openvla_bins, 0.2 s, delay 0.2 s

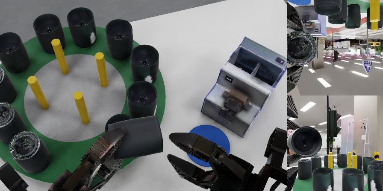R 30 88 667, -87 -42 26, 1 51 86, 94. L -31 76 672, 63 -67 39, 0 -50 -87, 69. Camera 838, 0 -50 -87

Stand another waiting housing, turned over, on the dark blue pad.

120 125 131 129 127 128 190 128 128 128 128 128 128 123
